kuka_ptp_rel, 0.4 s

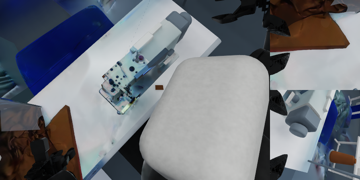R joints 19 -22 -66 -110 4 28 96, 272 -550 239, 71 40 -58, 49 -87 0, 92. L joints 18 45 5 -135 -13 86 -59, 307 363 77, 24 -16 -96, -55 -83 0, 41. Camera 161 56 872, 15 -15 -98, -71 -70 0

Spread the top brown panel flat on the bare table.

L: PTP_REL {A1 -9.29, A2 -1.49, A3 -13.82, A4 8.16, A5 -15.34, A6 2.46, A7 -10.12}
L: GRIP(32.3)
